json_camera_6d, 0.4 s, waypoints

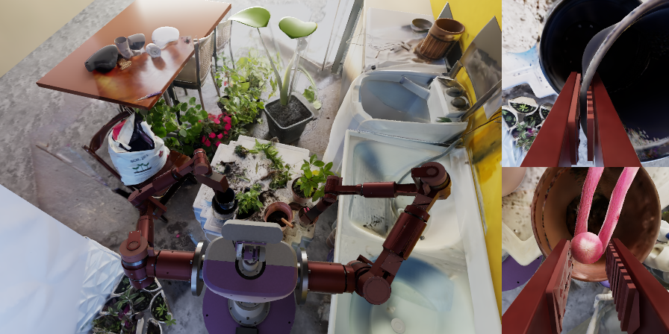R 307 249 1341, -5 41 91, 79 -54 29, 21. L -170 129 1344, 16 62 77, 86 30 -42, 3. Camera 1383, 1 -55 -84
{"right": {"position": [0.307, 0.249, 1.341], "rotation": [-0.606, -0.737, 0.300, 0.794, -0.536, 0.288], "gripper": 0.021}, "left": {"position": [-0.170, 0.129, 1.344], "rotation": [0.494, -0.723, 0.483, 0.855, 0.304, -0.420], "gripper": 0.003}}

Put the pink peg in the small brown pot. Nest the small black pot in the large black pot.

{"right": {"position": [0.308, 0.253, 1.350], "rotation": [-0.606, -0.737, 0.300, 0.794, -0.536, 0.287], "gripper": 0.010}, "left": {"position": [-0.170, 0.137, 1.359], "rotation": [0.480, -0.732, 0.484, 0.863, 0.295, -0.411], "gripper": 0.000}}
